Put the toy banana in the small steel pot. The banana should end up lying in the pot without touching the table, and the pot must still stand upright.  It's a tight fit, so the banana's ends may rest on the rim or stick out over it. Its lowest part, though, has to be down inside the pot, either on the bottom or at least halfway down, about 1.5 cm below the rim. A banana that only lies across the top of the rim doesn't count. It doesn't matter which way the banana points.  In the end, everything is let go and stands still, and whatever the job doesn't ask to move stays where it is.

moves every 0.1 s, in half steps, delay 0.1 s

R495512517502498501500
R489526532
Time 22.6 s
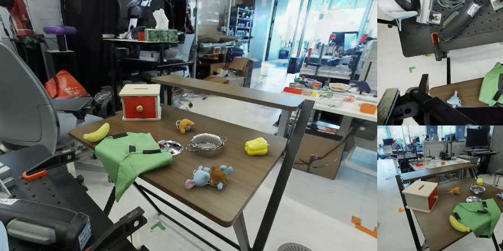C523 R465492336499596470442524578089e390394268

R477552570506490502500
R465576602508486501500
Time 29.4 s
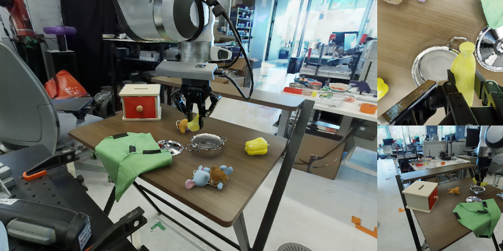C523 R514561391504600499408504540028e452427315

R524516506501496509490
R506504507501496509490
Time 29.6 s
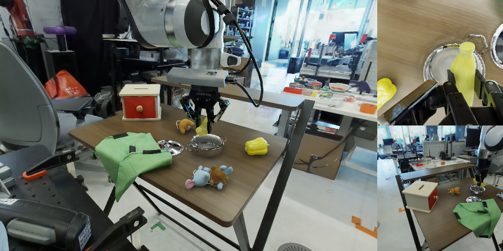C523 R517564392503600499408504539028e455431316

R498492504501496509490
R495486502501496509490
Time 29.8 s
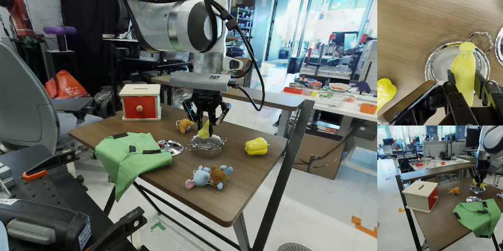C523 R517565392503600499408503539028e455432316

R493484501501496507490
R491484501501496507490
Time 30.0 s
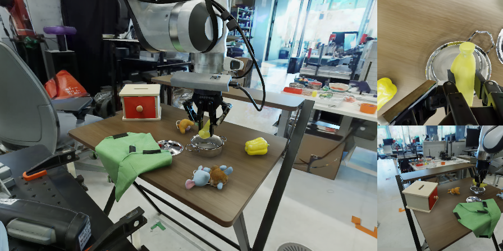C523 R518565392503600499408503539028e455432316

R491486501501498507490
R492488499
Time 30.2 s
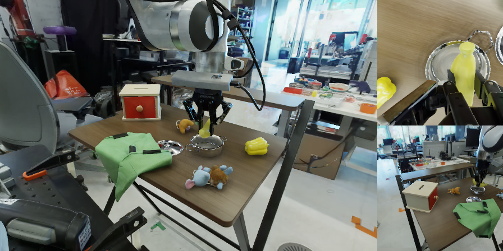C523 R517564392501600499408501538028e455432316

R493490497
R495492496
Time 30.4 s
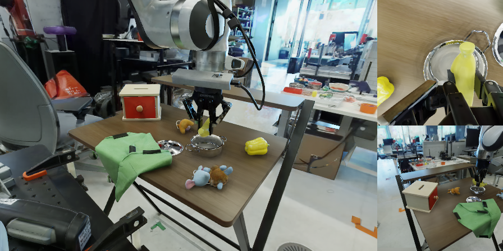C523 R517564393500600500407500538028e456432316

R498494495
R498496495
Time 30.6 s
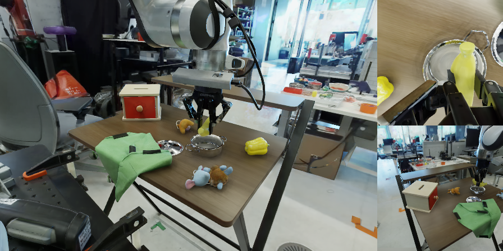C523 R517564393500600500407500538028e456432316

R495496496
R495498496
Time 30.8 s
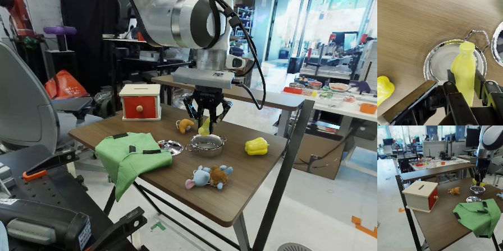C523 R517563393500600500407500538028e456432316

R495500496
R495500496
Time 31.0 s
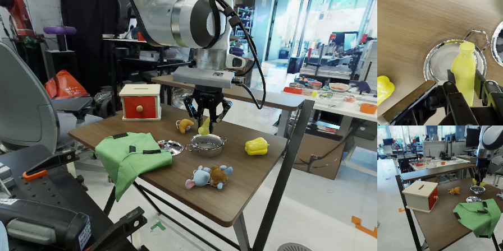C523 R517563392499600500407500538028e456432316

R497500497
hold
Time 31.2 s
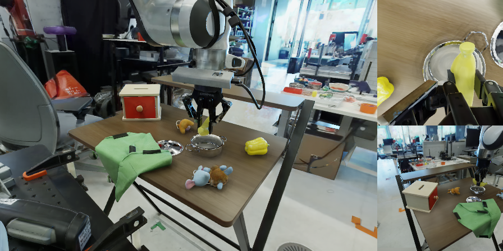C523 R516563392499600499407500538028e455431316

hold
hold
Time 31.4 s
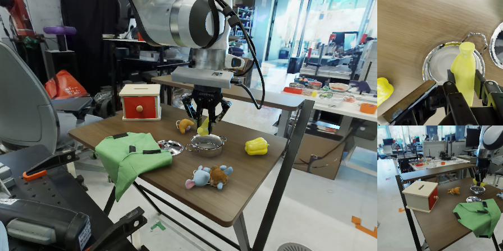C523 R516563392499600499407500538028e455431315

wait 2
R507514503
R511528505
R517546507
R521562511
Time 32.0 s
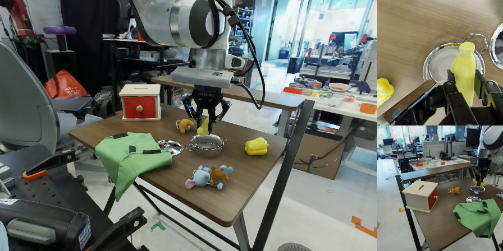C523 R516564391499600499407499538028e456432315

R523568512
R526568515
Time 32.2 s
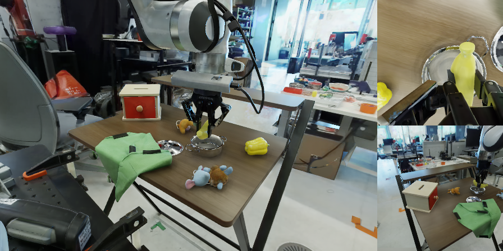C523 R516567391498600499408499538028e457433316

R525556517
R525544517
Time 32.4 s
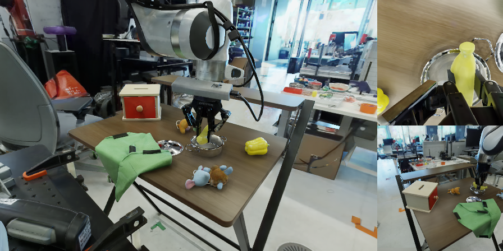C523 R516571391497600499408498539028e458436317

R523532516
R522524514
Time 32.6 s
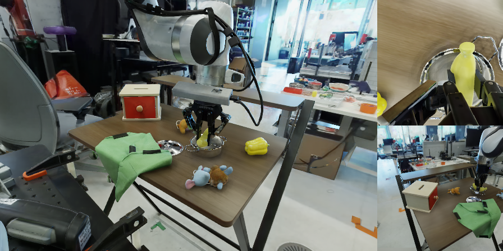C523 R516572391497600500408498539028e458437317

R522520514500498496490
R521518513500498496490
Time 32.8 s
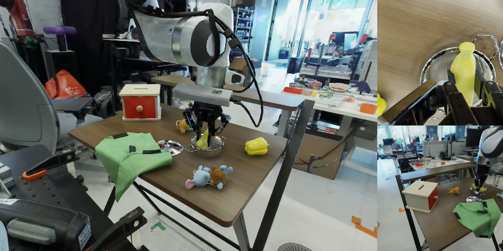C523 R517573392497600500408498539028e459437317

R521520513500498496514
R518520510498498495513
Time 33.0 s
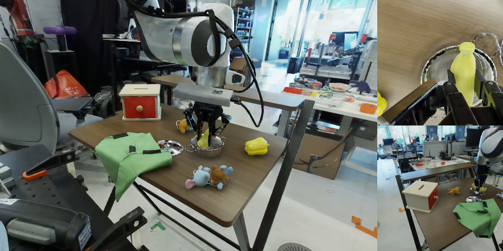C523 R518573392498600500408498539032e459438318

R514516508498496495513
R508510506500498496505
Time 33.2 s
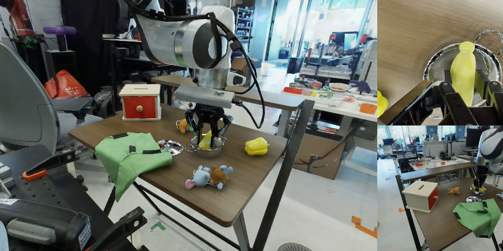C523 R519575393499600500408499538042e459440319

R503482503
R501456498
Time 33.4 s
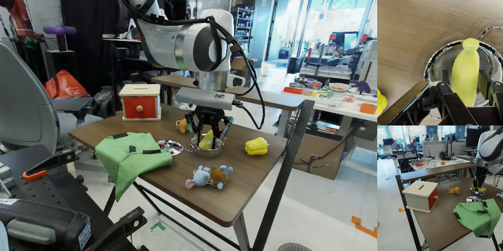C523 R519576394500600500407500538042e459441319

R500416496
R495382491
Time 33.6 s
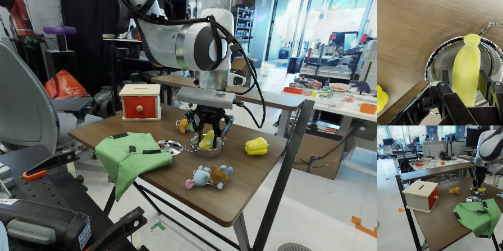C523 R521572395502600501407501538042e458439319

R488366486497500503540
R479362482496500505540
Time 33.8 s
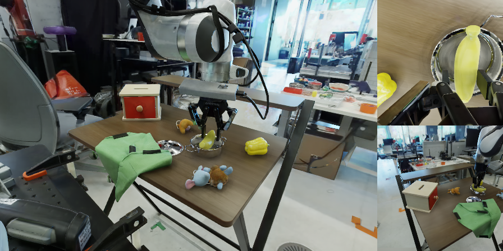C523 R523563396503600501407503538050e457435318

R471388481497500507540
R466414477499500508534
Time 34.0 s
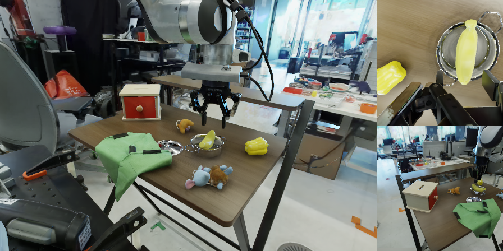C523 R524556396504600500407504537064e455432317

R463450475498502510525
R463474474498502510515
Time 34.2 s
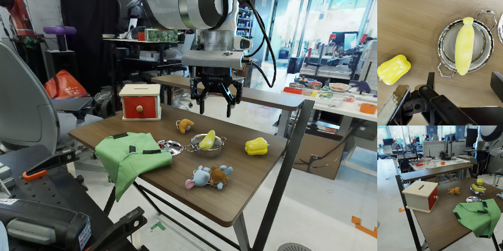C523 R523551396504600500407504537086e454429316

R463486475500502511505
R464488476500502511500
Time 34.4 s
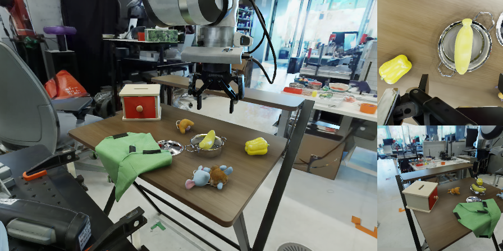C523 R523552396504600499407504537089e454429316

R467488480501502509500
R469484480501500509500
